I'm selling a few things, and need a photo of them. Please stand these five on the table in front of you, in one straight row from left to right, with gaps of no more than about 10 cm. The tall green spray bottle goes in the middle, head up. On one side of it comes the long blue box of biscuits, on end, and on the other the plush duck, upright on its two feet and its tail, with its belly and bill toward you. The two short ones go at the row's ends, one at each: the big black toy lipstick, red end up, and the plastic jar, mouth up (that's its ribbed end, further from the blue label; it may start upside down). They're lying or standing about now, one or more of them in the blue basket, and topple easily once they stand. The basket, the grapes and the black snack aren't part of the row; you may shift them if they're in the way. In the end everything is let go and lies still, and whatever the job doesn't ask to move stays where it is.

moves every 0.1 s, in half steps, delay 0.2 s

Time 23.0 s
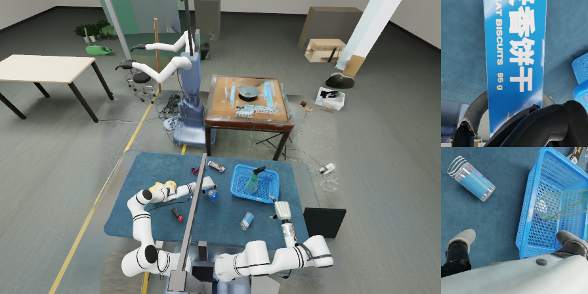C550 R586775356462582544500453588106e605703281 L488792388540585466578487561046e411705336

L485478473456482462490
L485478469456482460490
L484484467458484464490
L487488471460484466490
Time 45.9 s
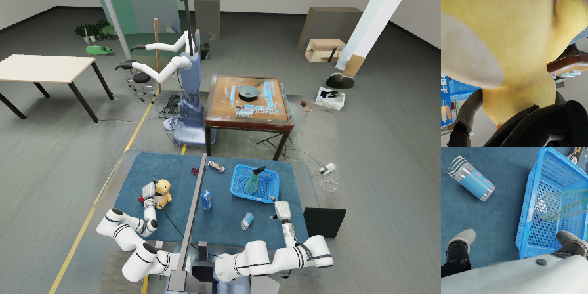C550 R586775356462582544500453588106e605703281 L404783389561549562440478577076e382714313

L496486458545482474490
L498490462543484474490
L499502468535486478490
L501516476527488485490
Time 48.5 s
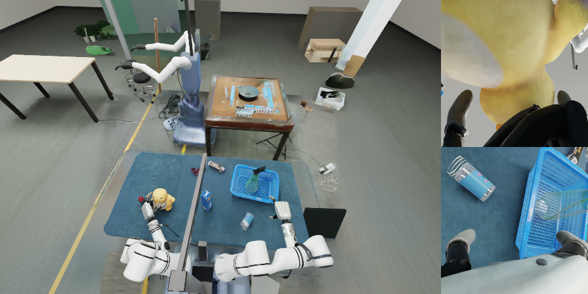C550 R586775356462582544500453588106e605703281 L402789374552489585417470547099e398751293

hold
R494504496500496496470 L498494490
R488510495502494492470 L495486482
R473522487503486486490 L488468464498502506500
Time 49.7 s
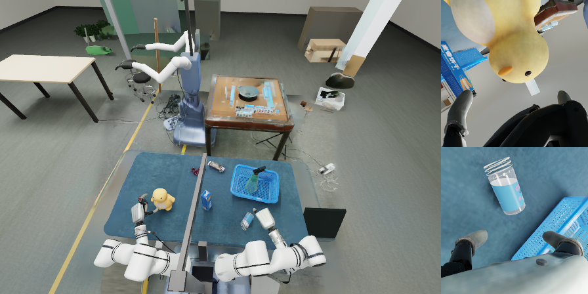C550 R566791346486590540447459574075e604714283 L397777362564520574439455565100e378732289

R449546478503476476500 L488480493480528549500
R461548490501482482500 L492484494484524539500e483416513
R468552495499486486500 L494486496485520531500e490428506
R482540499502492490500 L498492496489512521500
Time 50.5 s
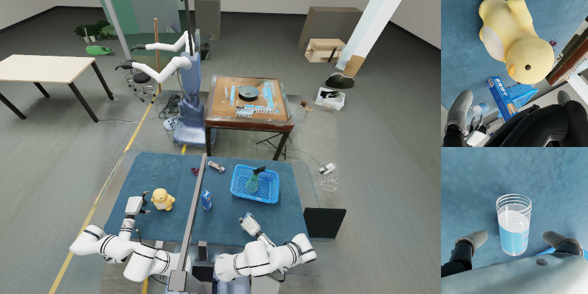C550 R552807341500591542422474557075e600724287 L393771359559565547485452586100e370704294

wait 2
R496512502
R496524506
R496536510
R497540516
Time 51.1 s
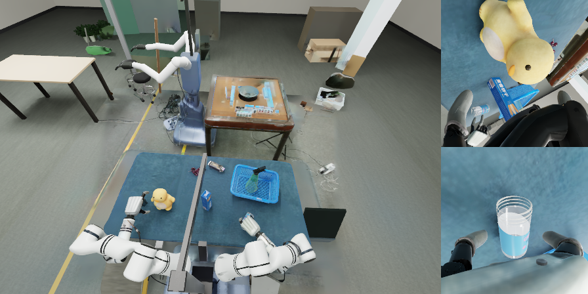C550 R551810341499591541421474556075e599726288 L393771359559566547486451586100e370703294

R497532514
R497526512
R498516510
R498510508
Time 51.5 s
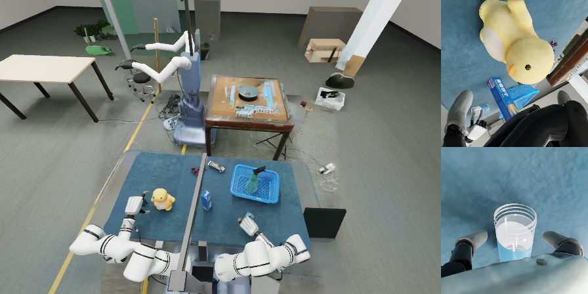C550 R550816343500591541421474556075e596732288 L393771359559566547486451586100e370703294

R500504506502502500460
R500502504502502500460
R502500504502500500460
R502498504500500500460
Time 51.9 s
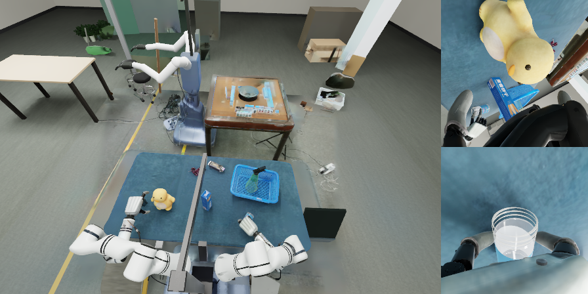C550 R550818344500591541421474556052e594734288 L393771359559566547486451586100e370703294

R502498502500500500460
R502500502500502500460
hold
hold
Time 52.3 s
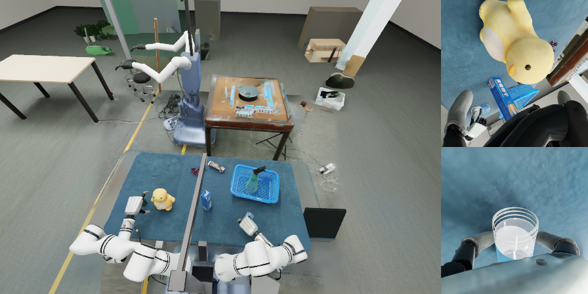C550 R550818344500591541421474556051e594734288 L393771359559566547486451586100e370703294

hold
R500488500
R500478500
R494460506496504508490
R488448511493508514490
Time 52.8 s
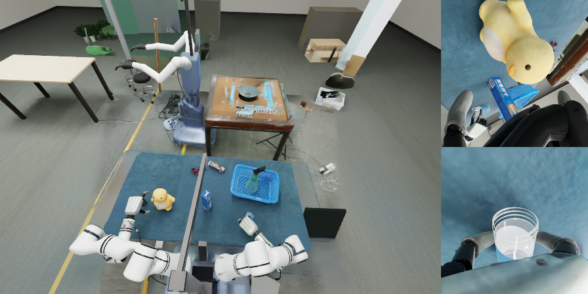C550 R550817344500591542422474556051e595733288 L393771359559566547486451586100e370703294

R477448521487514529490
R465458530482520539490
R458470536478524545490
R452476538476526549490
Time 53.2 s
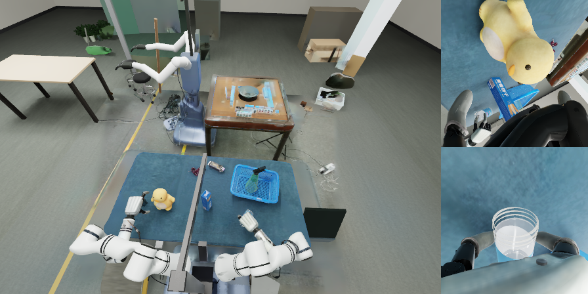C550 R546808347489593535431467565051e598727290 L393771359559566547486451586100e370703294

R452482538474528551490
R450486538474528551490
R450488538476526551490
R448486538476526553490
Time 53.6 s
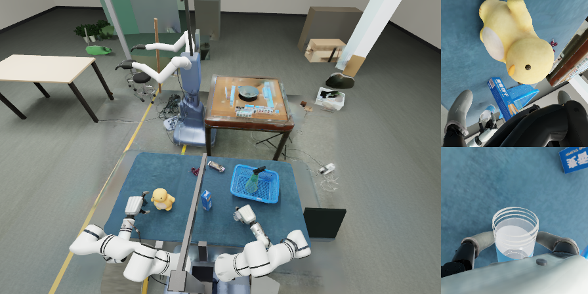C550 R538803355461589523459461582051e596728292 L393771359559566547486451586100e370703294

R450486538474526551490
R448484538474528551490
R448486536474528553490
R448486536475526555490
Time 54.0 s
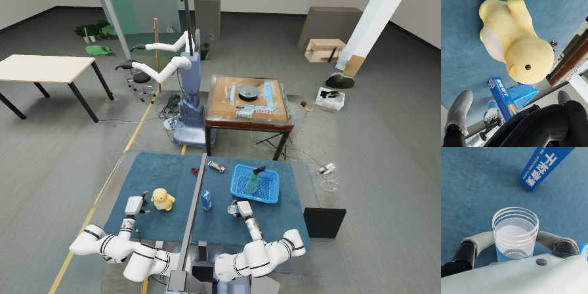C550 R528801363435573519491467594051e593733294 L393771359559566547486451586100e370703294

R452492534476524547490
R453494532478522543490
R461506524484518537490
R469516519487514531490
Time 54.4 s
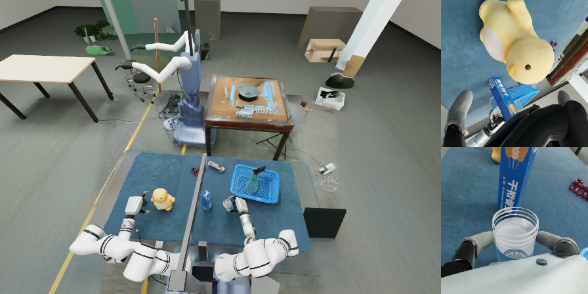C550 R519799370416550523518486597051e588739295 L393771359559566547486451586100e370703294

R481522513491510518490
R488520509494506510490
R494512504496504506490
R498506502
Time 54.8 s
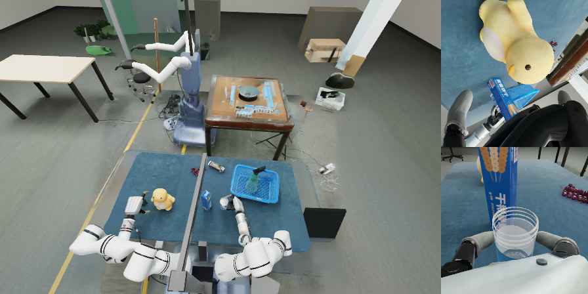C550 R513802373410535527528499596051e583744296 L393771359559566547486451586100e370703294

hold
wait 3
R500506500
R500512500
R498516500502498500490
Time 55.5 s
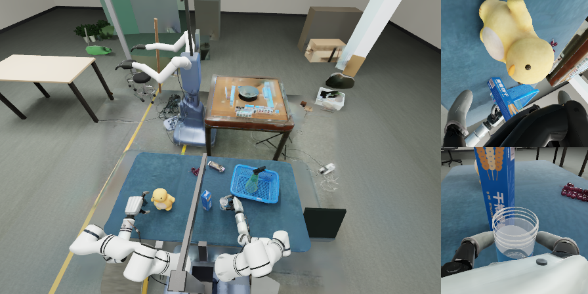C550 R513803374410534528530500595051e582745296 L393771359559566547486451586100e370703294

R498518498
R498514498
R498510498
R498504498500500500540
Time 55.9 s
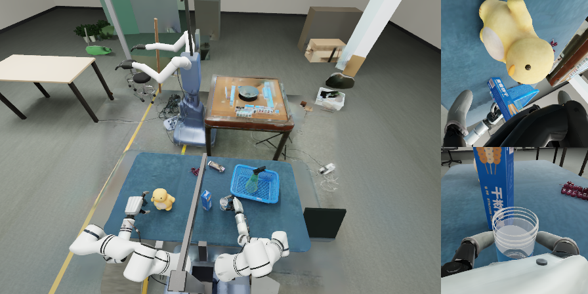C550 R513806374410533528530500596051e581746296 L393771359559566547486451586100e370703294

R498504498500500498540
R498502498500500498535
R500500498500500500512
R500500498500500500506
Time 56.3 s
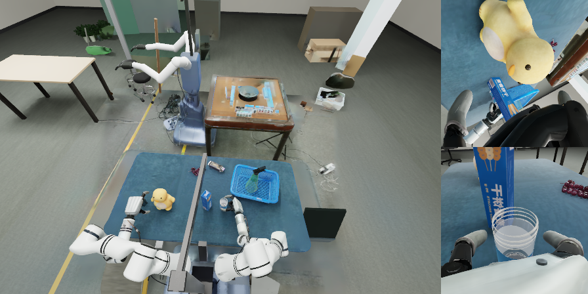C550 R513807374410534528530499596080e580747296 L393771359559566547486451586100e370703294

hold
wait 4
R506490498
R512482495
R530462495
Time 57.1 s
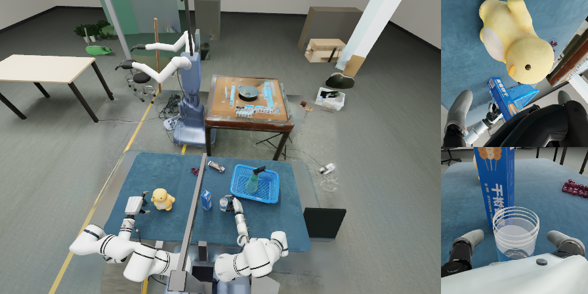C550 R513807374410534528529499596085e581746295 L393771359559566547486451586100e370703294

R540446492
R560430495500506500500
R572418499500510500500
R579424510498516498496
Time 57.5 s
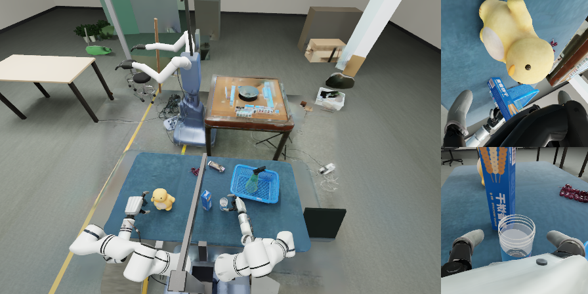C550 R519798372410534528530500596086e588740294 L393771359559566547486451586100e370703294

R577434518498520496500
R583442530496526496500
R592446540496532496500
R598446552496538494500
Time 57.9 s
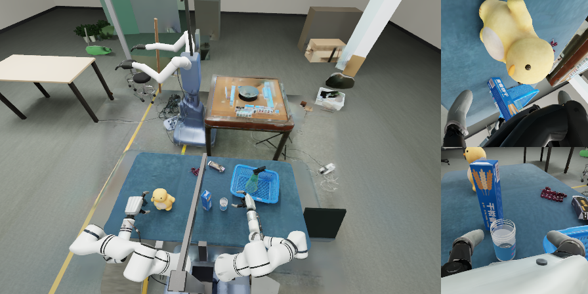C550 R534785374415537537541501591086e596729292 L393771359559566547486451586100e370703294

R603448555496540492500
R597448554496540494500
R592450550496538494500
R572460547498530496500
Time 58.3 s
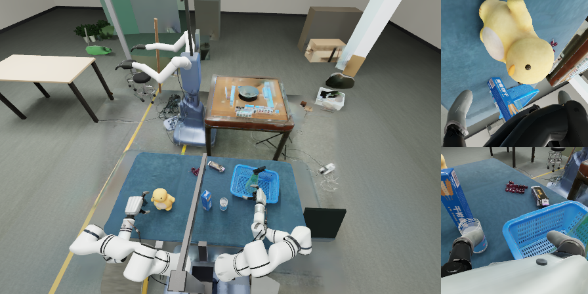C550 R555775384430544557564502577086e598721296 L393771359559566547486451586100e370703294

R562470545498526496500
R546484548498524496500
R537488554500522496500
R518496541498514498500
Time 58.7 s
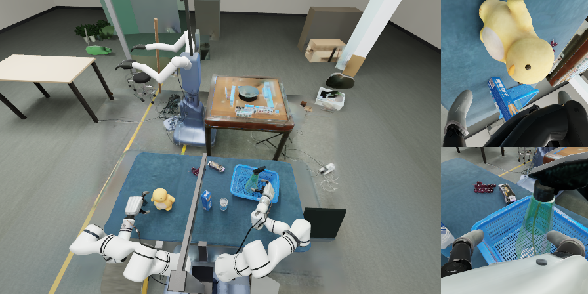C550 R569769392445548568579502562085e597717303 L393771359559566547486451586100e370703294

R509498528500508500500
R505498514
R502498506
hold
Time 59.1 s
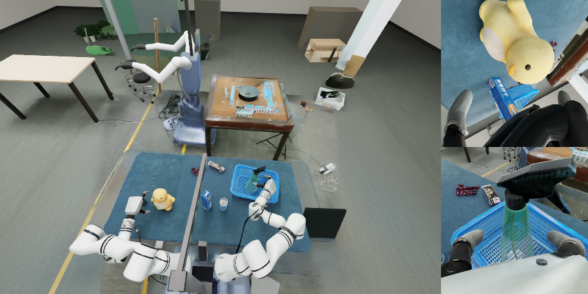C550 R573768399452549573584501555085e593717309 L393771359559566547486451586100e370703294

hold
R493504512
R485512523
R475520531
R476524535
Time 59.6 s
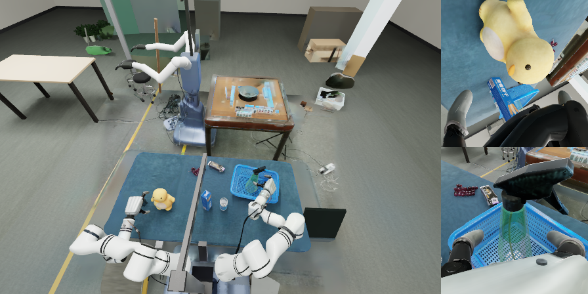C550 R573769401453549573584500554085e592718310 L393771359559566547486451586100e370703294

R477522531
R481518525
R487512517
R490508510
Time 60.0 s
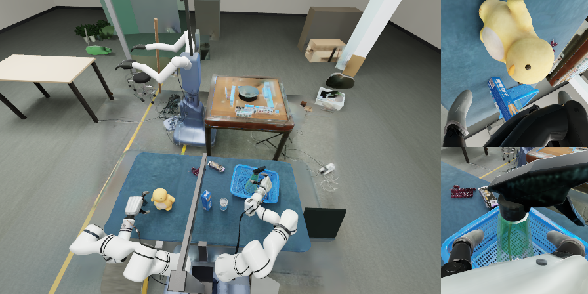C550 R569773407452549573584501554085e587721314 L393771359559566547486451586100e370703294

R494504506500500498460
R496502504500500498460
R498500502500500500460
R500500500500500500460
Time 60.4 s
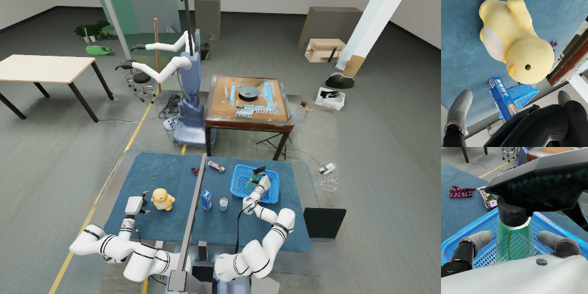C550 R567774409452549573584501554054e585722316 L393771359559566547486451586100e370703294

R500500500500500500460
R500500500500500500460
R500488500
R500476500
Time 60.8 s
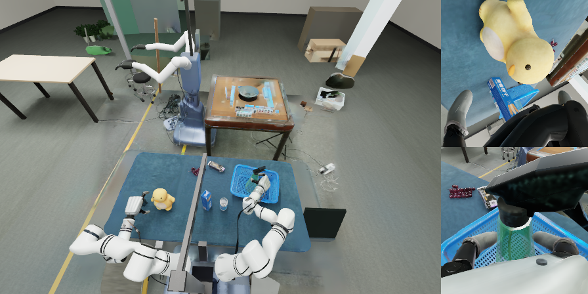C550 R567774409452549573584500554047e585722316 L393771359559566547486451586100e370703294

R498444502
R496420504500498500490
R486408511502494500490
R479410513504490502490
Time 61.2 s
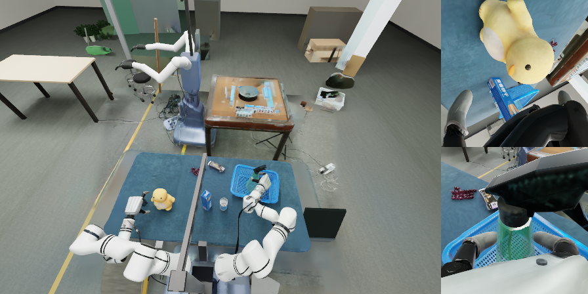C550 R567768409452550572584501555047e586718317 L393771359559566547486451586100e370703294

R451420520502484502490
R429428529502478500490
R397438535502466502490
R385446533502460502490
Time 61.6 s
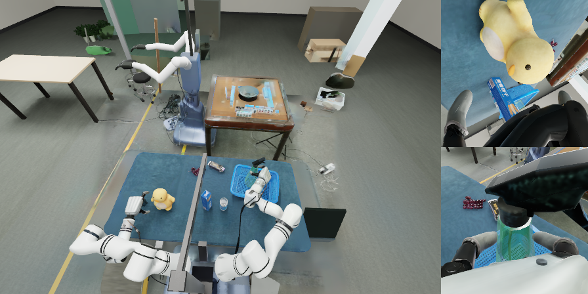C550 R560752412447550568579501562047e587708318 L393771359559566547486451586100e370703294

R373462528502458502490
R367476522502456502490
R362492510502454502490
R362502502500452500490
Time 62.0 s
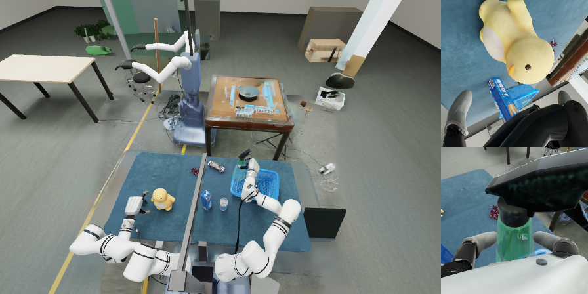C550 R537744418430550551559501581047e584702322 L393771359559566547486451586100e370703294

R363510490500452500490
R363508484500452502490
R367514472500450500490
R368516464500450502490
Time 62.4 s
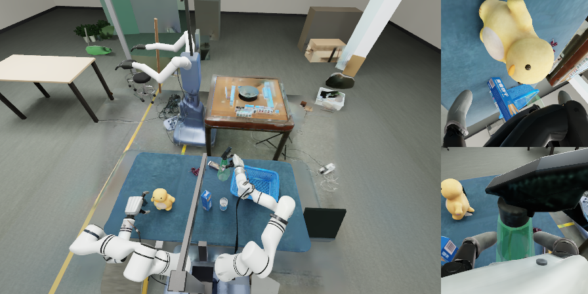C550 R509744417417550524528500596047e579702326 L393771359559566547486451586100e370703294

R374522450500450502490
R377524442500450500490
R385528431500448500490
R390530423500446500490
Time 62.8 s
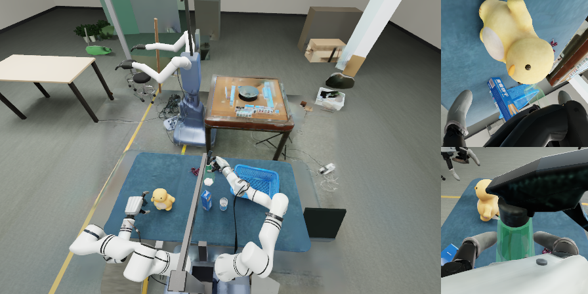C550 R483748409414550494493500600047e573703330 L393771359559566547486451586100e370703294

R402540414500446500490
R410544408498446500490
R430550413498454500490
R446550422500460500490
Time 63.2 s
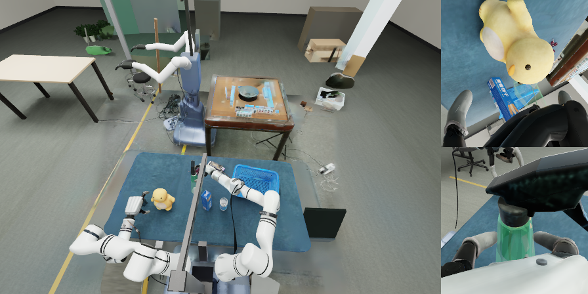C550 R462755394422550463457500590047e566705333 L393771359559566547486451586101e370703294

R465554444500470500490
R474556457500478500490
R487544475498488500490
R491530482498492502490
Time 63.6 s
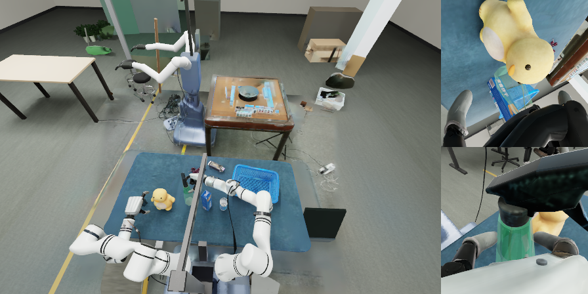C550 R452765380434551444435500576047e559711335 L393771359559566547486451586101e370703294

R498514494
R498504496
hold
hold
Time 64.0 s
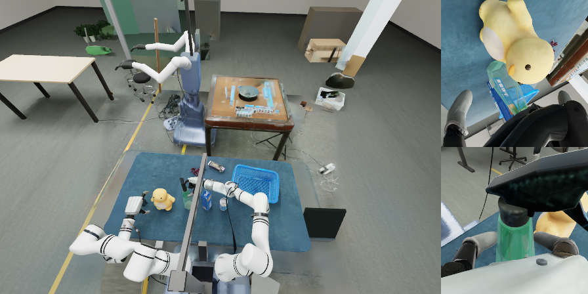C550 R451771377437550441432500573047e556716335 L393771359559566547486451586101e370703294

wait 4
R500506500
R500514502
R502518502
R502518502498500498490
R500514500
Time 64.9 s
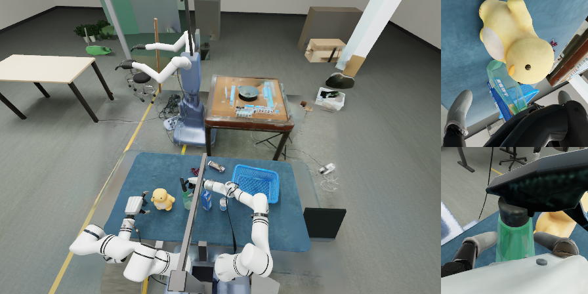C550 R451773377437550441432500573047e556717334 L393771359559566547486451586101e370703294

R500510500
R500506498500500500540
R500506500500500500540
R500502500500500500539
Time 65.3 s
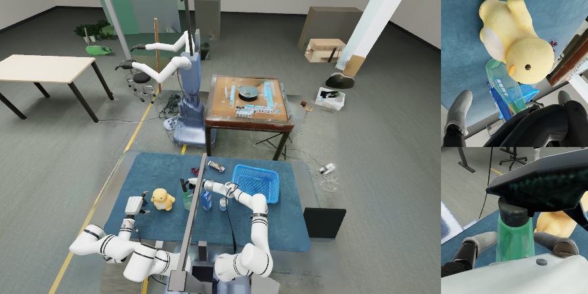C550 R451775377437550440432501573047e555718334 L393771359559566547486451586101e370703294

R500502500500500500515
R500500500500500500508
hold
hold
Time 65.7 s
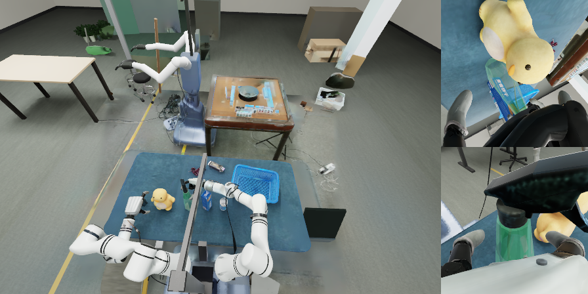C550 R451775377437549440432501573083e555719334 L393771359559566547486451586101e370703294

hold
R508496508
R515488515
R536476532502502498500
R550466542
R566466543504504498500
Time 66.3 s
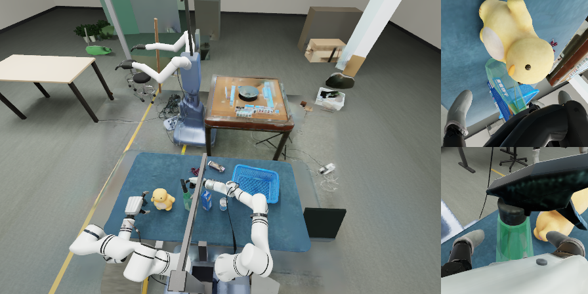C550 R453773379437549440431501573084e556717334 L393771359559566547486451586101e370703294

R572468535506506496500
R585476522508510494519
R595482514510512494519
R608490501514518491511
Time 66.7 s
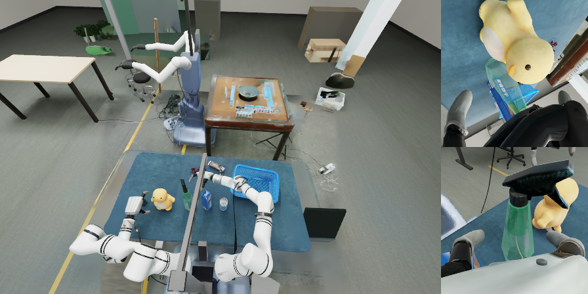C550 R466767386436552444434500575088e564711333 L393771359559566547486451586101e370703294

R618494489518522489505
R623502474518524489500
R627508466520526489500
R628510462520528489500
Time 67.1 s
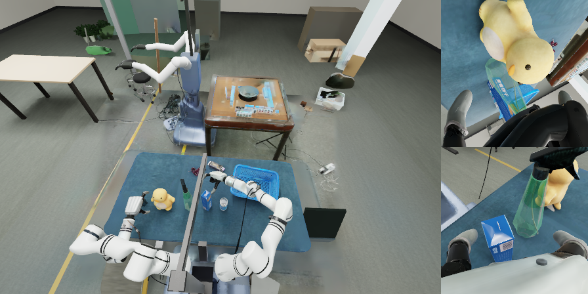C550 R488765385434562458443496582100e583709322 L393771359559566547486451586101e370703294

R628510462522528489500
R628510462521528487500
R626510462520528489500
R626510462520528489500
